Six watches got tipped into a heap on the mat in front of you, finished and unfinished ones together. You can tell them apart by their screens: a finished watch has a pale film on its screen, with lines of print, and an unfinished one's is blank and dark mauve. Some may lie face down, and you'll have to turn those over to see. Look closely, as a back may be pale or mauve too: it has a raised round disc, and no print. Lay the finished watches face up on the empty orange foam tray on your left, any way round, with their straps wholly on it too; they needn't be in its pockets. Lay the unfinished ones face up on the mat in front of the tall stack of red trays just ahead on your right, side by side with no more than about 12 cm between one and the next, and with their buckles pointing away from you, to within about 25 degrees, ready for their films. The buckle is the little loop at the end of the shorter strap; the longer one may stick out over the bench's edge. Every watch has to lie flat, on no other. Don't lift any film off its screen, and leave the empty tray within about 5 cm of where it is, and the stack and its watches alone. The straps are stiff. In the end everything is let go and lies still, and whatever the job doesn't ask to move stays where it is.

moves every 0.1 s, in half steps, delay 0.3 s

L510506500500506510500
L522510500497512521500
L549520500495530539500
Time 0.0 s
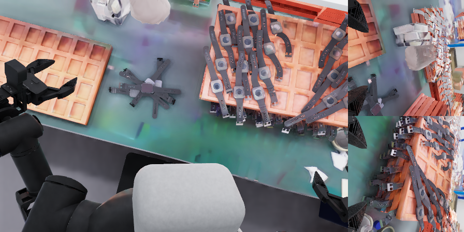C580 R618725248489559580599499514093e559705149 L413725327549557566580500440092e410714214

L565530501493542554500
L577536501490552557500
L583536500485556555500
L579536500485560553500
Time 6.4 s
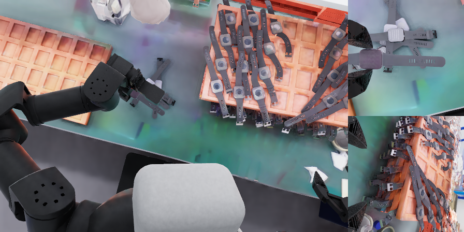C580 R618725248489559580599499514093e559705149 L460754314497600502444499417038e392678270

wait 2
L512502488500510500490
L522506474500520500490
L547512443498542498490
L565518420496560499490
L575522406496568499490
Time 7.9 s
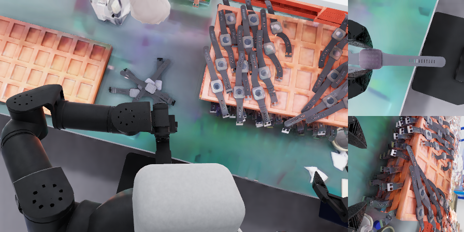C580 R618725248489559580599499514093e559705149 L493763274500600500400500508038e409686276

L603548476
L592550492
L576548503
L547544512
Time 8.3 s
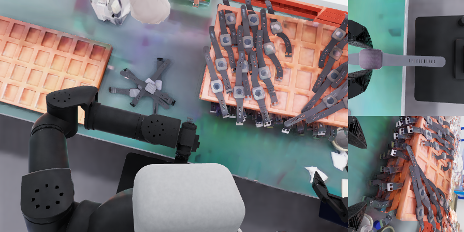C580 R618725248489559580599499514093e559705149 L513771265501600500403501524038e427692278

L526540512
L507530507
L500518502
L500510498498500500514
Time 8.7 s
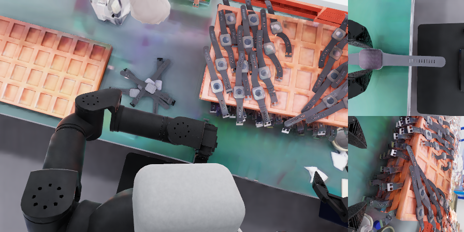C580 R618725248489559580599499514093e559705149 L525780267501600500403501524038e440695277

L500506498500500500513
L500502498500500500510
hold
hold
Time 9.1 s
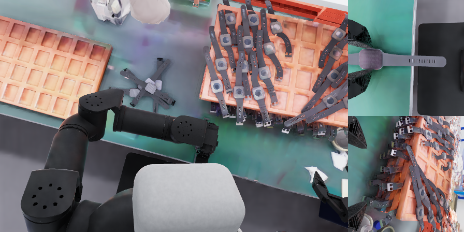C580 R618725248489559580599499514093e559705149 L525782267501600500403501524045e441696276

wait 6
L498486500
L498470500
L480444512500496500500
L459422523502492500500
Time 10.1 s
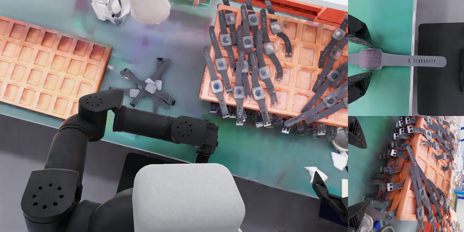C580 R618725248489559580599499514093e559705149 L525781267500600499403501524048e440695277

L426430541504480499500
L401444550502472500500
L389460560502464502500
L394466565504458501500
